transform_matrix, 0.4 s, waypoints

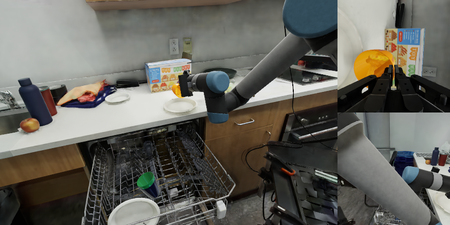R 730 -306 113, 72 -64 -27, 20 -18 96, 3. Camera 444 457 366, 39 -80 -45, -91 -41 -7
matrix: 0.665 0.195 0.720 0.730 0.746 -0.181 -0.640 -0.306 0.005 0.964 -0.266 0.113; gripper: 0.003

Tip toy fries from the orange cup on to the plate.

matrix: 0.669 0.136 0.731 0.731 0.743 -0.127 -0.657 -0.296 0.004 0.983 -0.186 0.106; gripper: 0.000
